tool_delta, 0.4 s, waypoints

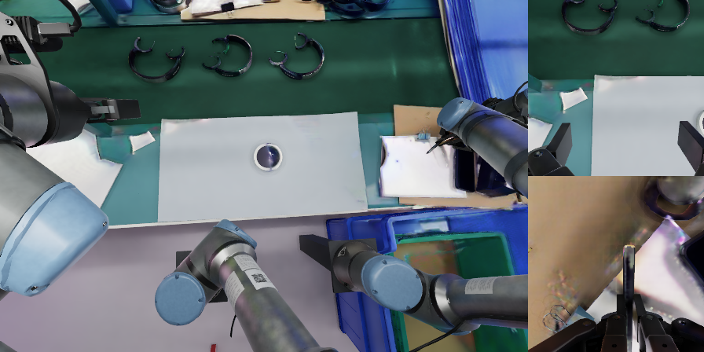R 655 762 269, 0 100 0, 63 0 -77, 8. L -261 386 188, -3 89 46, 100 0 7, 88. Camera 789, 3 98 18, 100 -3 0

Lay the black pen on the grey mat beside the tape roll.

R499499481501500500492 L500500500500500500499
